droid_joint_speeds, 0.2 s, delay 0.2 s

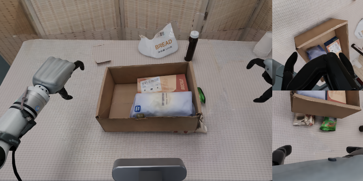R joints 20 -47 7 -127 -64 72 -35, 373 -314 255, 25 38 -89, 95 5 29, 95, tips -7 82 137, -13 160 139, -19 80 84, -35 83 78, -48 85 62. L joints -29 -63 -10 -128 62 75 55, 386 230 238, 22 -46 -86, 87 -31 39, 89, tips 34 77 133, 50 154 137, 34 80 72, 52 83 65, 65 78 56. Camera 12 11 713, 59 4 -81, 3 -100 -3

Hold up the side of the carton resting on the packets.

[0.16, -0.15, 0.04, 0.18, 0.22, -0.11, -0.08, 0.00, 0.000, 0.000, 0.000, 0.000, 0.000, 0.000, 0.000, 0.000, 0.000, 0.000, 0.000, 0.000, 0.000, 0.000, 0.000, -0.44, -0.25, -0.11, 0.04, -0.42, -0.04, 0.38, 0.19, -0.002, 0.006, -0.003, 0.001, -0.007, 0.001, 0.000, 0.000, 0.000, 0.000, 0.000, 0.000, 0.000, 0.000, 0.000]
